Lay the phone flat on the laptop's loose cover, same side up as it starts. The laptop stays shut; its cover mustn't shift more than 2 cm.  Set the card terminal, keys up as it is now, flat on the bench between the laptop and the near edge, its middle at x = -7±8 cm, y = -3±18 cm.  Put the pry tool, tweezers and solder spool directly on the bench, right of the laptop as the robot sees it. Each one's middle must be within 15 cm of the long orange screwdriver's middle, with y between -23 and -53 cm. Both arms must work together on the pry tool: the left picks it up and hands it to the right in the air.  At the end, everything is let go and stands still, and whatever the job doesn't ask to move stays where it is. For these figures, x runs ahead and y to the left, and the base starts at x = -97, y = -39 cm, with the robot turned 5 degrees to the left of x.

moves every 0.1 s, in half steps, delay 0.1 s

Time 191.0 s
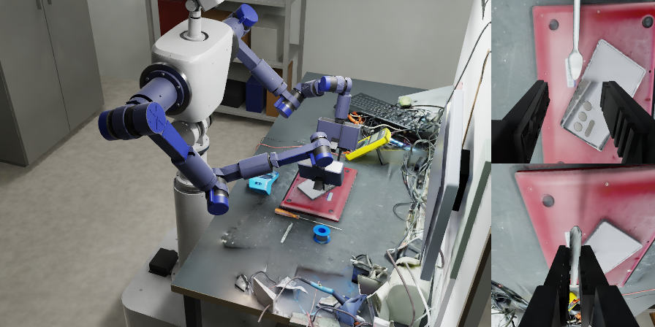C535 R569786627517592536409501541005e478751587 L581778650489597477409499542030e556750735 E500558

R449524425507500497496 L522482545
R438530408507502497496 L511492522
R436532401509502496496 L501498504
R432534398509500496496
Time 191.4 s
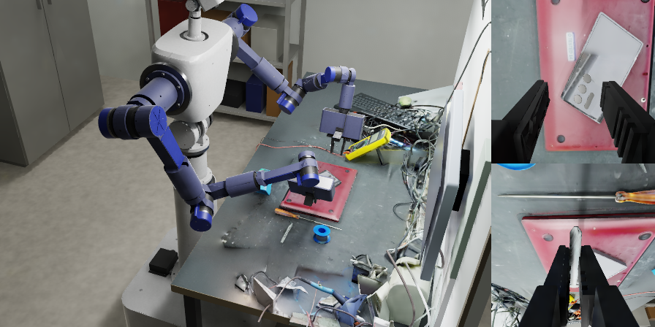C535 R559791610520589541409501541005e466762577 L586774661489597477409499541030e558749743 E500558

R432534398511500496496e424540463
R443546415509502496496e432530475
R454558432506502500496
R473568463
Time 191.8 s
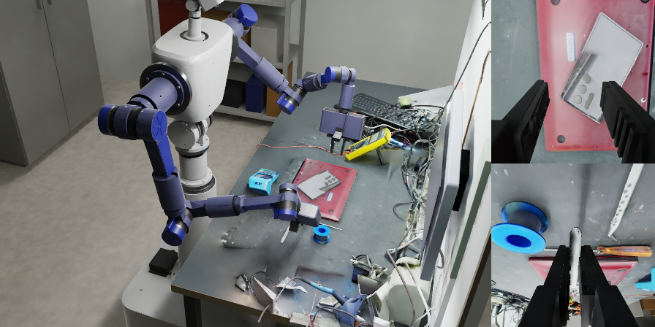C535 R546799590522585547409501541005e451770569 L586774661489597477409499542030e558749743 E500558

R490578487
R497560499
R497540499
R500528500
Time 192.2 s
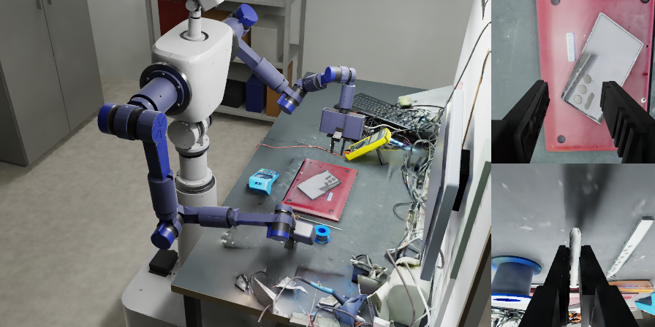C535 R544812587522585548409500542005e445772567 L586774661489597477409499542030e558749743 E500558

R500524500
R497514499
R497504499
hold
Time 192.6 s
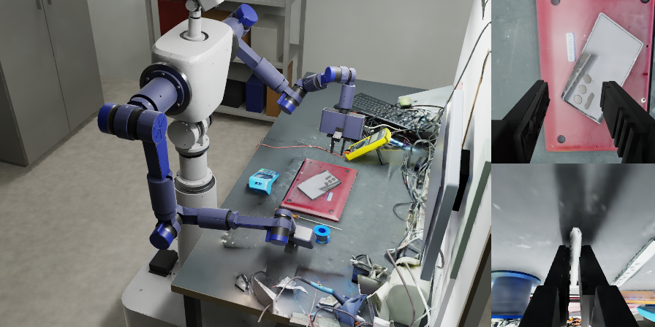C535 R544816587522585548409500542005e444772567 L586774661489597477409499542030e558749743 E500558

hold
R500500500499500498524
R500500500500500500524
R500500500500500500515
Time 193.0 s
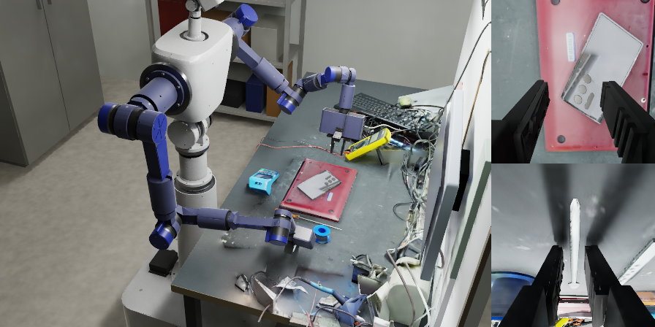C535 R544817587522585548409501542013e444772567 L586774661489597477409499542030e558749743 E500558

hold
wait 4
R498482494
R493462488
R487430471491500504500
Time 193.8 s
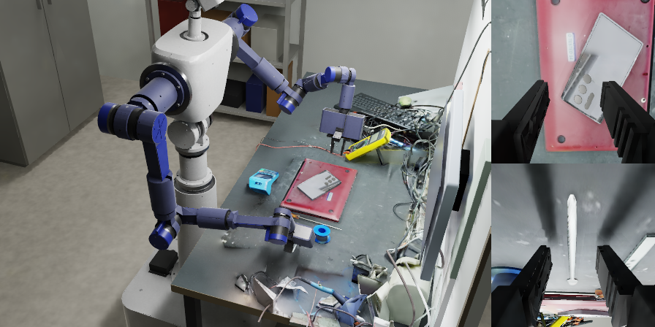C535 R543814586522585548409501541028e445772567 L586774661489597477409499542030e558749743 E500558

R481406456482500509500
R479398446472500511500
R478400442466500513500
R483424457472498511500
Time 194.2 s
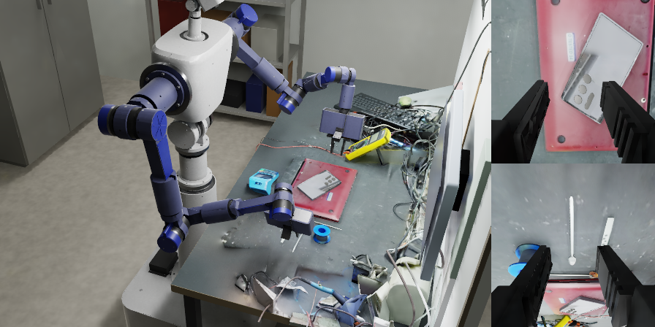C535 R539795577516593534409500542028e452770561 L586774661489597477409499542030e558749743 E500558

R491448471481498507500
R495476487491500504500
R500494496
hold
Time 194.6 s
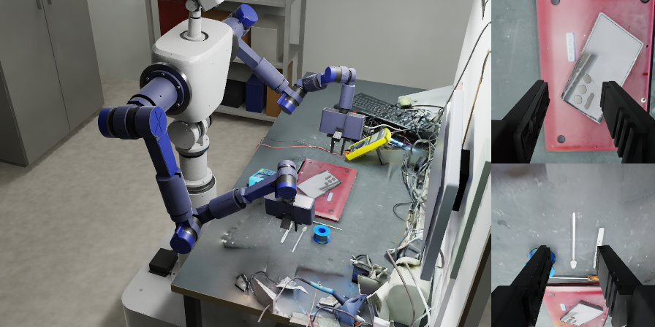C535 R537785572512597523409501541028e460767557 L586774661489597477409499542030e558749743 E500558

hold
hold
hold
hold
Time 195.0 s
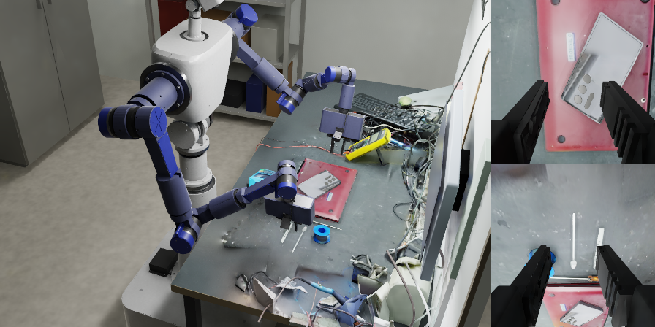C535 R537785572512597523409501541028e460767557 L586774661489597477409499542030e558749743 E500558

hold
hold
hold
hold
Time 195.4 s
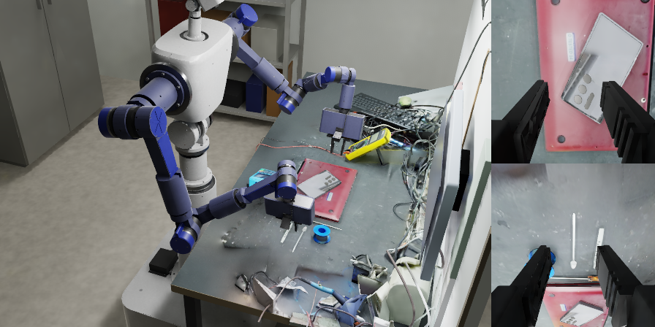C535 R537785572512597523409501541028e460767557 L586774661489597477409499542030e558749743 E500558

hold
hold
hold
hold
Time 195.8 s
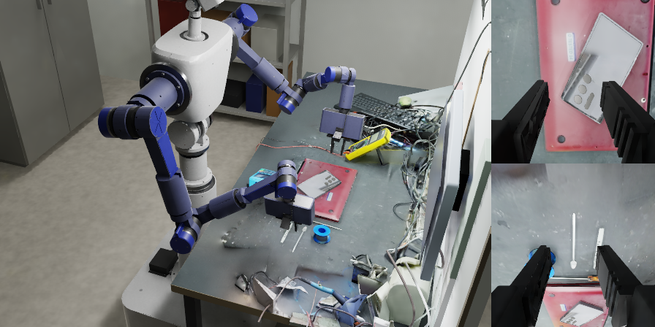C535 R537785572512597523409501541028e460767557 L586774661489597477409499542030e558749743 E500558

done
